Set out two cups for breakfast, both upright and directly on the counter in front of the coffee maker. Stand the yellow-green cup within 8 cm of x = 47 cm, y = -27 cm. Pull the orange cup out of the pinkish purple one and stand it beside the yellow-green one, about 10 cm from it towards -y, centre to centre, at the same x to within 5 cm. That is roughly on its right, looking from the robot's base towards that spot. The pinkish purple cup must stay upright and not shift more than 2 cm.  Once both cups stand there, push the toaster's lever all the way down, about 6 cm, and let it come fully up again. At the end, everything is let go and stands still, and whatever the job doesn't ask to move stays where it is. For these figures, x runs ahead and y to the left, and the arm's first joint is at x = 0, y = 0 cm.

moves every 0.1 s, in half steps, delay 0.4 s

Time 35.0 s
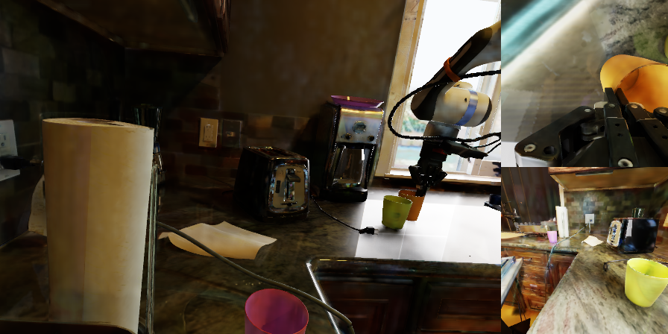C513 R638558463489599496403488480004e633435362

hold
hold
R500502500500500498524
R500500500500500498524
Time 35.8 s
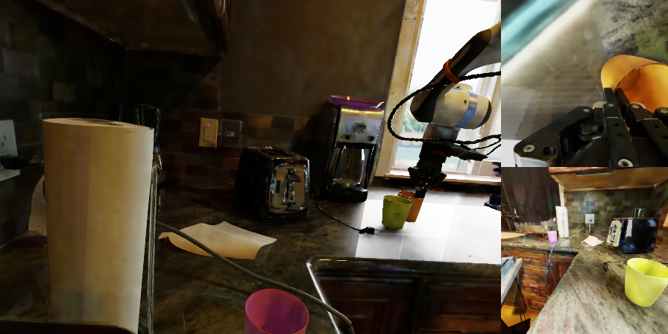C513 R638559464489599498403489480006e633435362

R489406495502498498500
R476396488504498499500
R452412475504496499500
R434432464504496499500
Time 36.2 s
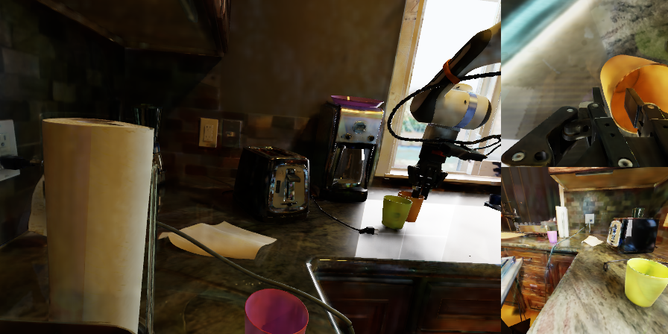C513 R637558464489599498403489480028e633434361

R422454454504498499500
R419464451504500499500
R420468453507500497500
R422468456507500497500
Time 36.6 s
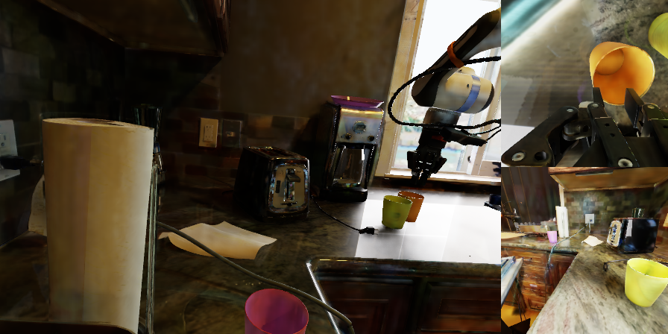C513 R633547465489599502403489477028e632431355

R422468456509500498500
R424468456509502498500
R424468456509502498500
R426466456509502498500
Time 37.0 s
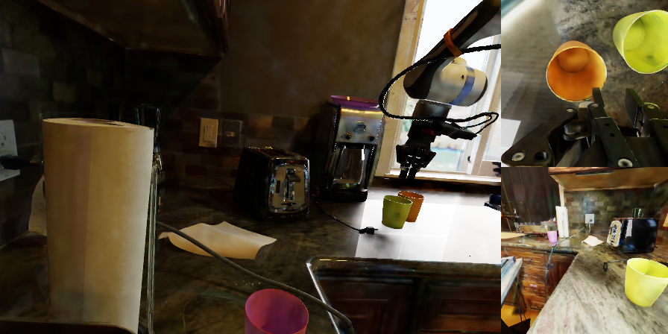C513 R622543460488599504404490473028e629428349

R425466458509500498500
R425466458511500498500
R427468461511500498500
R427468461509502498500
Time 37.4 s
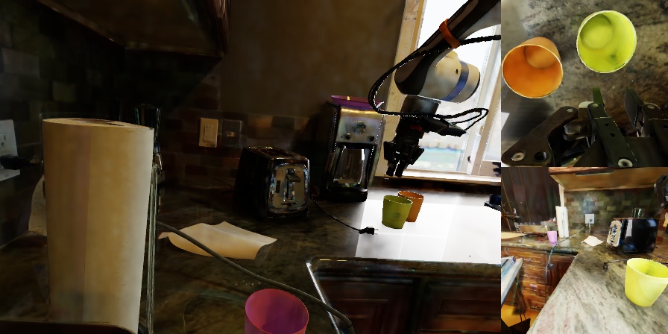C513 R607540455488599508405491470028e626425342

R427468461509502498500
R426468463509502498500
R426468463511500496500
R428468463511500496500
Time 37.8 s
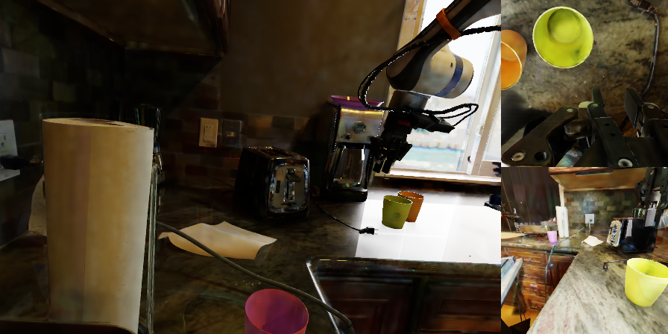C513 R596537451487599512406492467028e624423337

R428468463511500496500
R430468464509500496500
R430470466509500496500
R429470467511500496500
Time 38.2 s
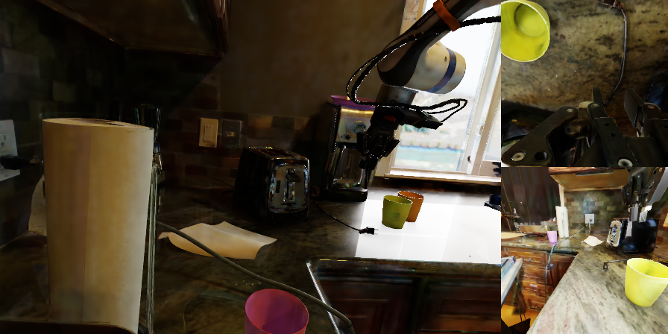C513 R581534445486598516407493464028e622422331

R429470469511500496500
R429470467511502496500
R429470467511502496500
R429468469511500496500
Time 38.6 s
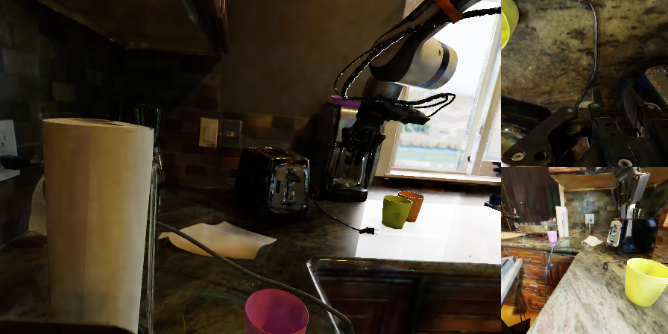C513 R568531440486597520408494461028e621422327

R429470469511500496500
R431470472511500498500
R453474483509502498500
R458474486507504497500
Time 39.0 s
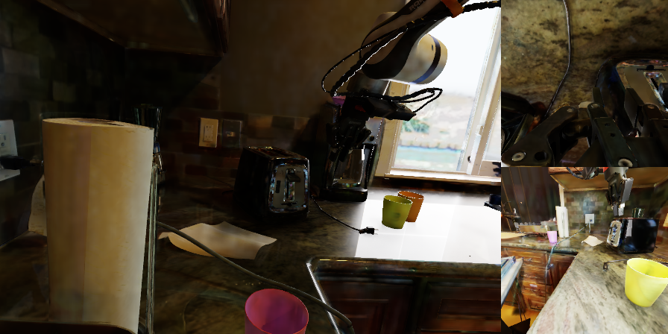C513 R557529436486596523409496459028e620422325

R463474492505504497500
R463472493504504499500
R466474496
R470476497
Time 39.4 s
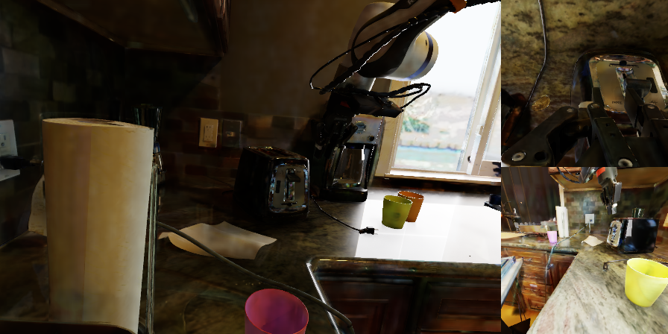C513 R545527431485595527410498457028e618422323

R475478501501506496500
R477480501501506496500
R479482501501506496500
R480484499498506498500
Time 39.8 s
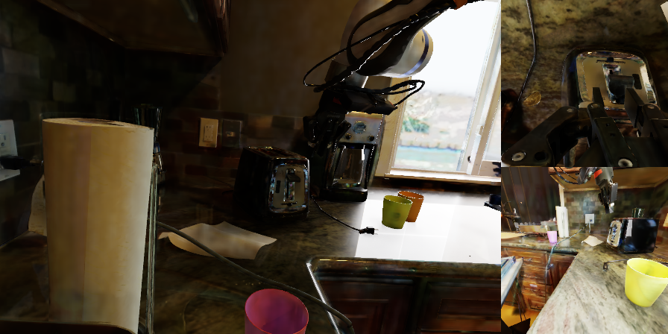C513 R540525428485595528410499456028e618422322

R483486502498504498500
R485488503497504497500
R487488503497504495500
R489490504497506495500
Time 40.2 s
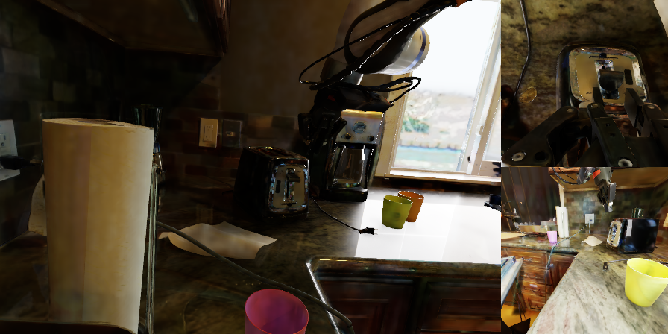C513 R537524427485594530410499456028e617422322

R492490506497506495500
R494492507498506498500
R496492507498506498500
R496492507498504498500
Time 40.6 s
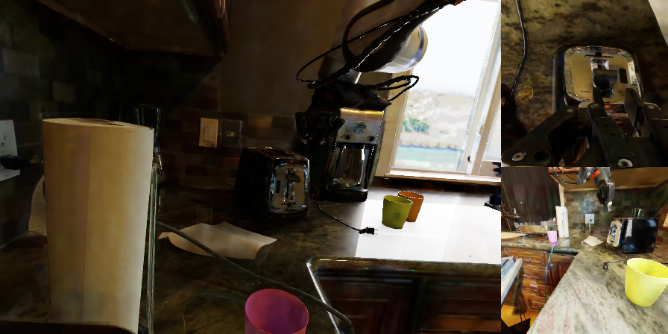C513 R535523427484594530410499456028e617422322

R496492507
R497494505
R497498503
hold
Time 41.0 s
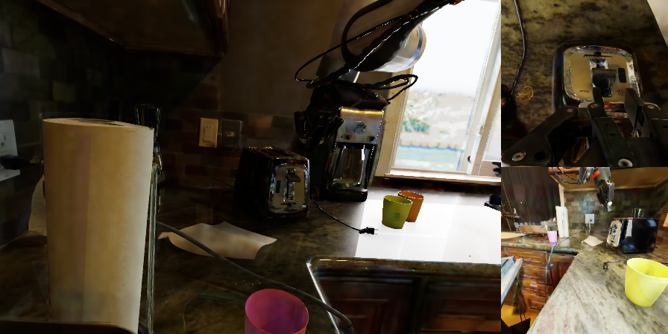C513 R534523427485594530410499457028e617422323

hold
hold
hold
hold
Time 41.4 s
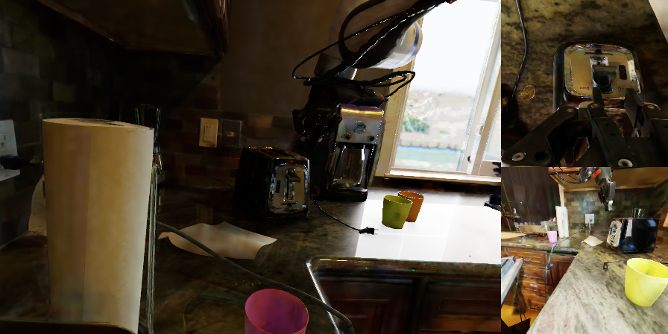C513 R534522427486595529409500458028e617422323

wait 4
R495512511500502500472
R486524524500502500472
R477536536500502500475
R469544544500502502486
R467552546
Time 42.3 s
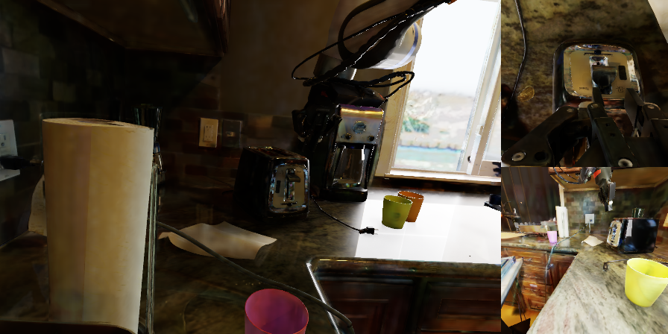C513 R533522427486595529409500458028e617422324

R467558544
R474562533
R480564524
R486564517
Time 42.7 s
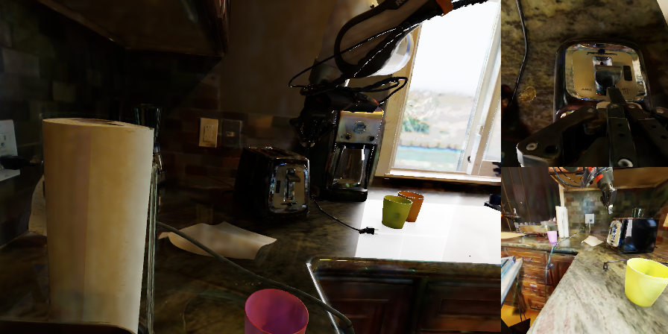C513 R532526431488595530409502459000e615423330

R487564511
R490564508
R491564504
R492564500
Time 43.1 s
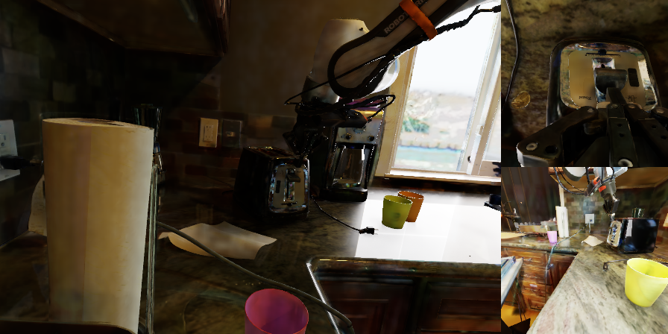C513 R530535434489595529409501459000e614425338

R492562498
R493556494
R493550494
R493544494
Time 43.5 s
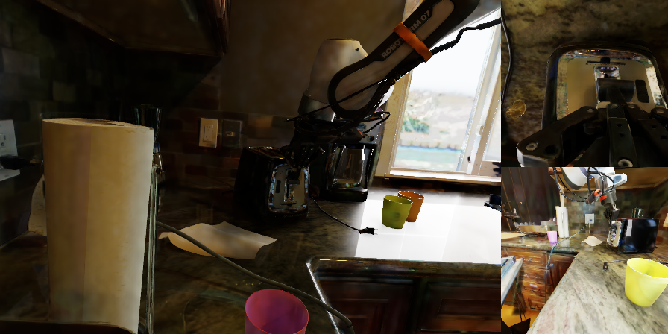C513 R530544436488595529409502459000e612428345

R493538494
R493536494
R494534492
R494526492
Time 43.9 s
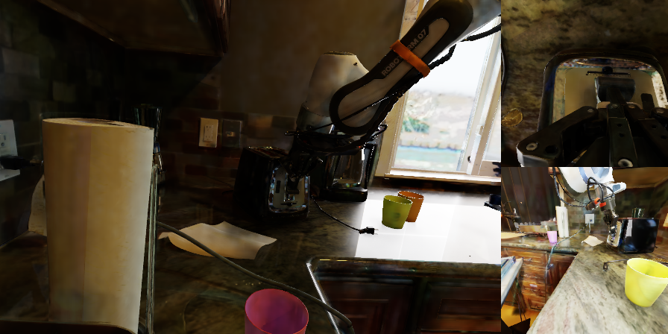C513 R530551436489595530409502459000e611430349

R494524492
R494524492
R494524492
R494524492
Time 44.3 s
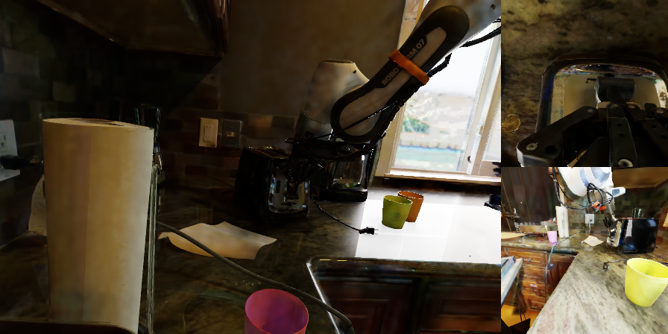C513 R530554436489595530409502459000e610431351

R494522492
R493522494
R493520494
R493520494
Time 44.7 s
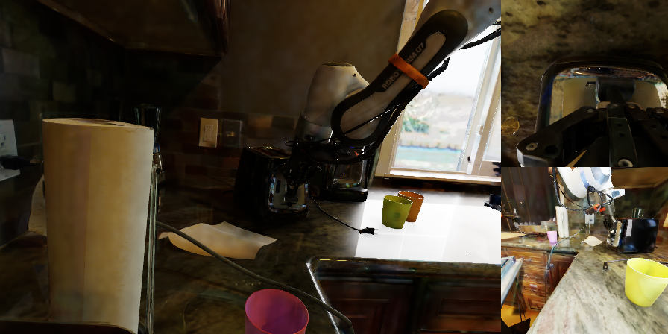C513 R530556436489595530409502460000e610431351

R493520494
R493520494
R493520494
R493520494
R493520494
R493520494
R493520494
R493520494
R493520494
R496520489
R497520485
R497520485
R497520485
R497518485
R497518485
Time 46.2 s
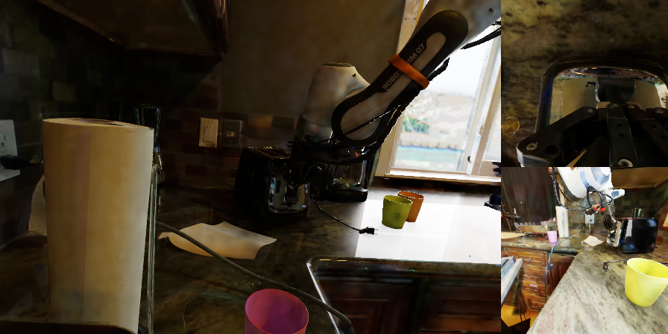C513 R530556436489595530409502460000e609431351

R499516485
R497516485
R499514485
R500510490
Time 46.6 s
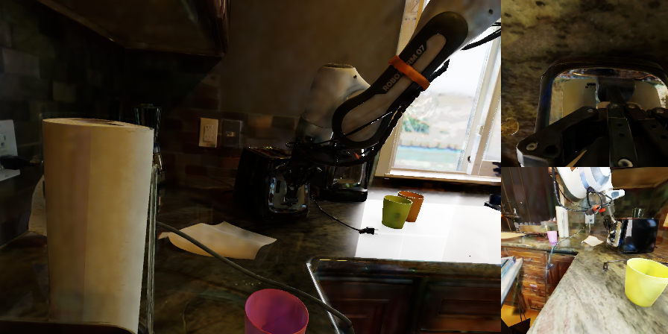C513 R530556436488595530409502460000e609431352

R500506492
R500506492
R500506492
R500506492
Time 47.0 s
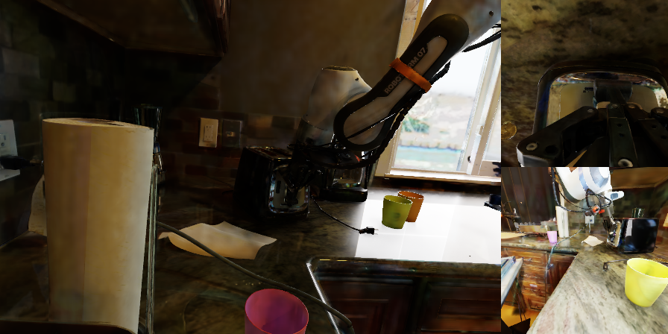C513 R529558435487595530409500459000e609432352

R500506492
R500506492
R500506492
R500506492
R500506492
R500506492
R499480494498500500524
R499454494498500500524
R499430494498500500521
R501410494498498498511
R509396498
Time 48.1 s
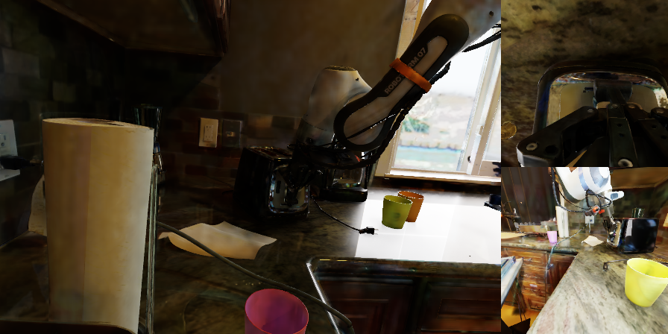C513 R529558435487594530409500459001e610431352

R511390498
R516390491
R520394484
R528402469
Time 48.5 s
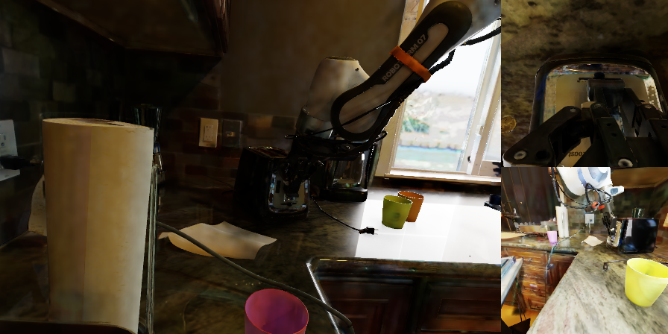C513 R528551434486594529408498461024e610430348

R532406460
R531430464
R529452474
R524470483
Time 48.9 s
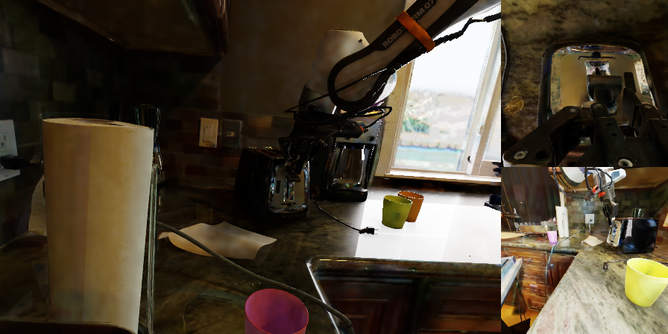C513 R528539434486594530408499461024e612426341

R519482488
R516484491
R514482493
R512482494
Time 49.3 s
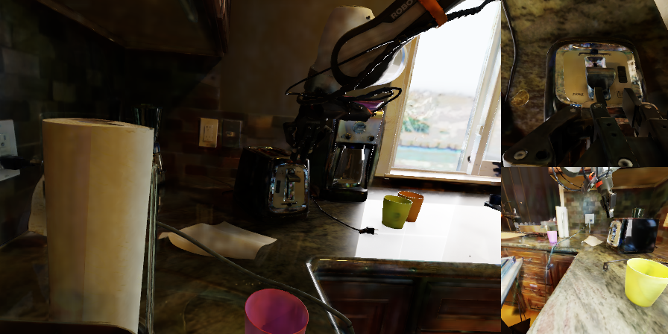C513 R530530430486594530408499461024e615423332

R509486496
R505492497
hold
hold
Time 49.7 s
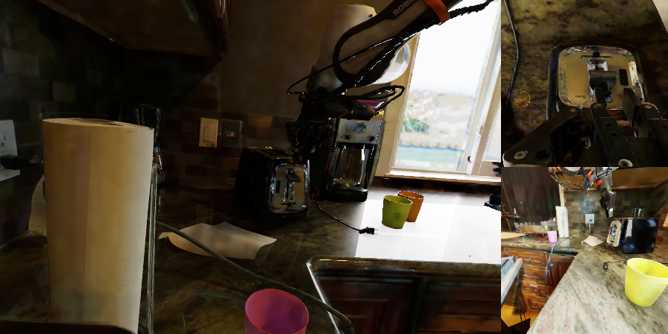C513 R531529429487595529408499460024e615423330

hold
hold
hold
hold
